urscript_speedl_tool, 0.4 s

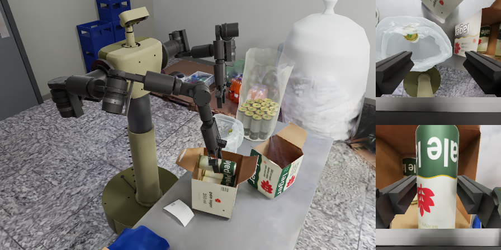R 126 743 792, 25 96 -13, -28 -5 -96, 56. L 163 637 1098, 9 96 -28, -29 -24 -93, 75. Camera 982, 0 56 83, 100 0 0

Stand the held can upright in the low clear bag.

speedl(in_tool([0.014, -0.075, -0.149, 0.20, -0.14, 0.30]), a=5) # right
rq_move(119) # right
speedl(in_tool([-0.049, 0.107, -0.109, -0.38, 0.31, -0.40]), a=5) # left
rq_move(1) # left
